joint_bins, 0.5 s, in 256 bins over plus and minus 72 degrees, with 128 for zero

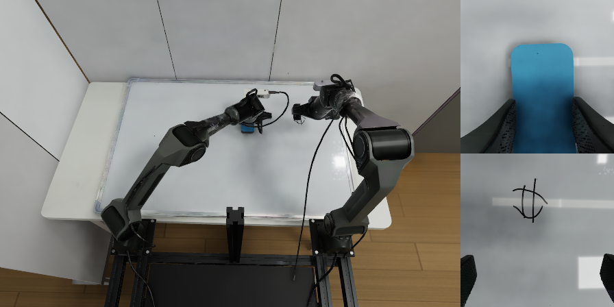R joints 6 98 -64 -4 37 7, 391 -279 119, 35 0 -94, 1 -100 0, 100. L joints -46 146 -124 24 57 -58, 440 -60 30, 41 1 -91, 0 -100 -1, 42. Camera -199 -8 938, 47 1 -88, 1 -100 -1

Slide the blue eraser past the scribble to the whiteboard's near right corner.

128 128 128 128 128 128 255 127 114 146 129 124 127 226
